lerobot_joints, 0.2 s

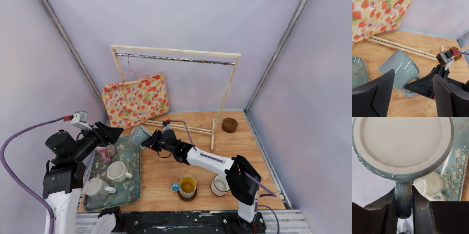R joints 51 110 82 11 -6 67, 324 177 230, 51 81 -29, 16 -42 -89, 16. L joints 12 53 70 -27 32 -21, 295 267 401, 93 -35 -14, -25 -86 45, 56. Camera -55 1 873, 66 1 -75, -1 -100 -3
{"right_j1.pos": 51.1, "right_j2.pos": 110.1, "right_j3.pos": 81.7, "right_j4.pos": 11.4, "right_j5.pos": -6.0, "right_j6.pos": 66.6, "right_grip.pos": 18, "left_j1.pos": 12.1, "left_j2.pos": 53.3, "left_j3.pos": 70.4, "left_j4.pos": -27.2, "left_j5.pos": 32.0, "left_j6.pos": -20.9, "left_grip.pos": 63}

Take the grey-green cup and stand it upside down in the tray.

{"right_j1.pos": 52.9, "right_j2.pos": 115.9, "right_j3.pos": 87.5, "right_j4.pos": 12.1, "right_j5.pos": -5.6, "right_j6.pos": 51.2, "right_grip.pos": 0, "left_j1.pos": 10.2, "left_j2.pos": 54.4, "left_j3.pos": 74.7, "left_j4.pos": -39.0, "left_j5.pos": 26.1, "left_j6.pos": -14.5, "left_grip.pos": 62}
